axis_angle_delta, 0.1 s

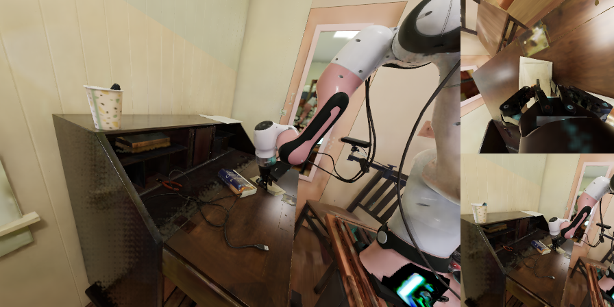R 406 -211 22, -21 -40 -89, 40 80 -45, 35. Camera 389 490 387, 32 -89 -32, -91 -38 17

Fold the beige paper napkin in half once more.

position: 0.1 -0.2 -0.4; rotation: -0.17 -0.95 -0.28 0.1; gripper: 3.4
